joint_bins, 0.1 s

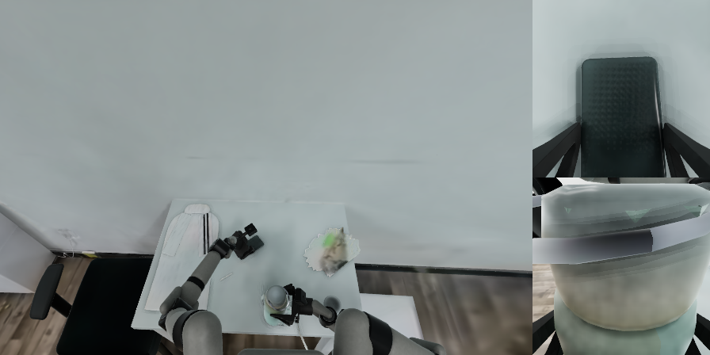R joints 2 66 -50 -120 21 -31 -33, 256 -7 135, 17 98 -4, 98 -18 -1, 80. L joints -22 30 -31 -82 5 34 -41, 547 86 17, 28 -50 -82, -86 -50 1, 64. Camera -60 14 1180, 66 -2 -75, -6 -100 -3

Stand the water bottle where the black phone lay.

128 128 128 127 128 128 128 109 128 129 128 128 128 128 128 65
